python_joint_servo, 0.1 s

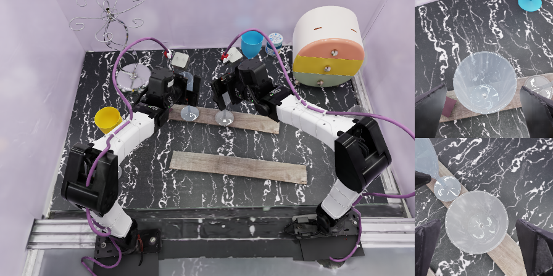R joints 32 96 72 -5 -1 1, 416 -37 183, 73 47 -49, 54 -84 -1, 90. L joints -25 95 65 7 -1 0, 448 96 177, 83 -38 -40, -42 -91 0, 90. Camera -174 47 962, 47 -1 -88, -8 -100 -3
right.servo_j([0.565, 1.680, 1.255, -0.084, -0.014, 0.013])
right.gripper.move(0.090)
left.servo_j([-0.445, 1.657, 1.132, 0.115, -0.009, 0.005])
left.gripper.move(0.090)

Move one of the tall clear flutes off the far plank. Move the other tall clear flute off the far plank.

right.servo_j([0.566, 1.705, 1.242, -0.045, -0.009, 0.014])
right.gripper.move(0.091)
left.servo_j([-0.449, 1.682, 1.131, 0.143, -0.008, 0.004])
left.gripper.move(0.091)
